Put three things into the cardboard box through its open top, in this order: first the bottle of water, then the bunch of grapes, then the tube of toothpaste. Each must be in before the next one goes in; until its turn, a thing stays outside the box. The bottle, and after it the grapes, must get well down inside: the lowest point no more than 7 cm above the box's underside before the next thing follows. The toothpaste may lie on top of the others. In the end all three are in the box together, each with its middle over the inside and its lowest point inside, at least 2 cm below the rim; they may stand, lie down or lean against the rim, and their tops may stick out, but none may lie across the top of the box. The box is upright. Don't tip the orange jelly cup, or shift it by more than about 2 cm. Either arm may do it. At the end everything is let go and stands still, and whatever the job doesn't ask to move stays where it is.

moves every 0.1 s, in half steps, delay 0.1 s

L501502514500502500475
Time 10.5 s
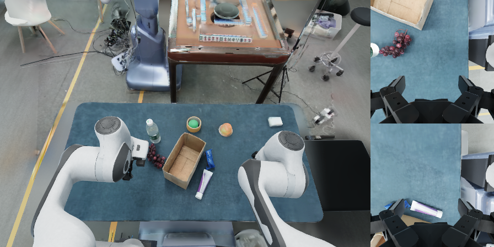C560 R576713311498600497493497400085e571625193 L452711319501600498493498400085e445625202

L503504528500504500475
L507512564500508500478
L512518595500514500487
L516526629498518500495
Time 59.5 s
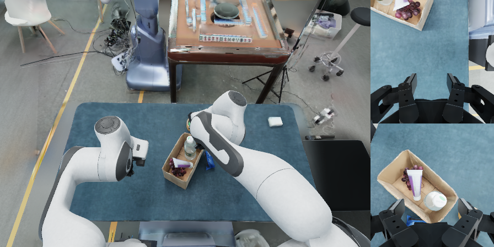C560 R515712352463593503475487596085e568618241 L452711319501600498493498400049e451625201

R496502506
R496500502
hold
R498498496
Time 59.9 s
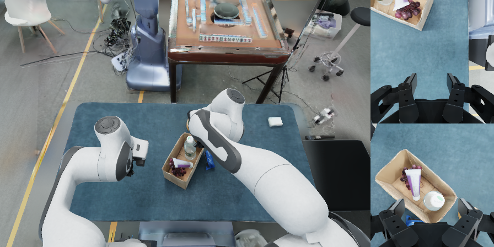C560 R514713354463593502475488596085e567619243 L452711319501600498493498400049e451625201

R500498496
R500498496
R502498496
R502498496
R502498496
R502498496
R502498496
R502498496
R502500496
R502502496
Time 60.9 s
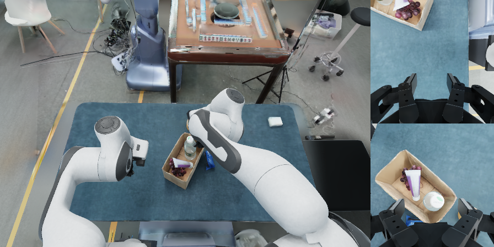C560 R514712353463593503475487596085e567619243 L452711319501600498493498400049e451625201

R502502496
R502502496
hold
hold
hold
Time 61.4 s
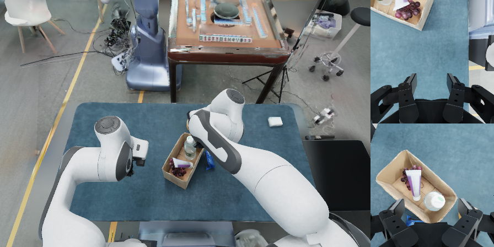C560 R514713353463593502475488596085e568619243 L452711319501600498493498400049e451625201

hold
hold
hold
hold
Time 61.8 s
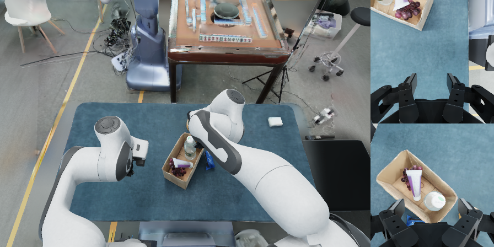C560 R514713353463593502475488596085e568619242 L452711319501600498493498400049e451625201

done
